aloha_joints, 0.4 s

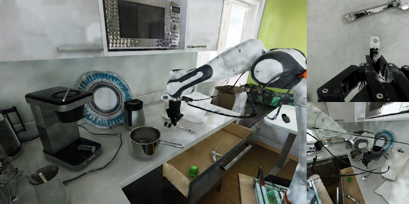R joints -22 19 -5 -104 4 123 -93, 567 -288 71, 0 1 -100, -88 47 1, 19. Camera 327 536 547, 40 -85 -36, -91 -42 0
[-0.391, 0.330, -0.092, -1.811, 0.062, 2.143, -1.615, 0.22]

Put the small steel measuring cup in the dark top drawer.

[-0.387, 0.325, -0.095, -1.814, 0.046, 2.143, -1.609, 0.00]
